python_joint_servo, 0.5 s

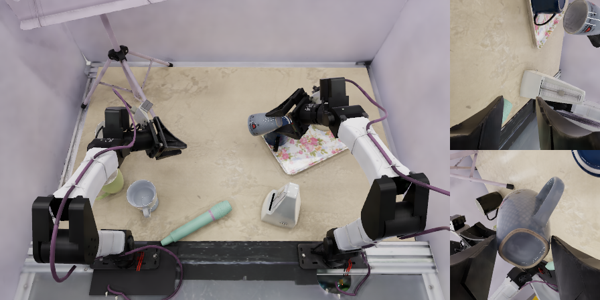R joints 8 86 68 -30 -32 58, 356 -137 194, 47 61 -64, -39 -50 -77, 57. L joints -2 76 46 -16 49 -39, 288 148 159, 40 -78 -48, 4 -51 86, 32. Camera -152 18 966, 47 -1 -88, 0 -100 0
right.servo_j([0.139, 1.507, 1.179, -0.524, -0.564, 1.008])
right.gripper.move(0.057)
left.servo_j([-0.033, 1.328, 0.794, -0.285, 0.860, -0.685])
left.gripper.move(0.032)

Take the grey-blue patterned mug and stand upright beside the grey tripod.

right.servo_j([0.179, 1.456, 0.877, 0.182, -0.878, 1.250])
right.gripper.move(0.016)
left.servo_j([-0.145, 1.546, 0.740, 0.468, 0.958, -1.216])
left.gripper.move(0.046)
